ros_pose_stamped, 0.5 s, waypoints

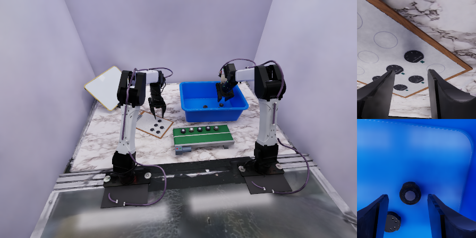R 486 -248 54, 55 6 -83, 10 -99 -1, 46. L 368 166 41, -2 1 -100, 19 -98 -1, 39. Camera -386 112 710, 73 -6 -68, -8 -100 0
right_pose: {position: {x: 0.4857, y: -0.2484, z: 0.0538}, orientation: {x: -0.956, y: -0.047, z: -0.290, w: 0.018}}
right_gripper: {position: 0.0464}
left_pose: {position: {x: 0.3683, y: 0.1664, z: 0.0409}, orientation: {x: -0.996, y: -0.094, z: 0.008, w: 0.004}}
left_gripper: {position: 0.0394}

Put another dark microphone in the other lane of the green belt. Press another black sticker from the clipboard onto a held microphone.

right_pose: {position: {x: 0.4836, y: -0.2502, z: 0.0418}, orientation: {x: -0.956, y: -0.050, z: -0.290, w: 0.018}}
right_gripper: {position: 0.0463}
left_pose: {position: {x: 0.3662, y: 0.1646, z: 0.0269}, orientation: {x: -0.995, y: -0.096, z: 0.008, w: 0.003}}
left_gripper: {position: 0.0404}
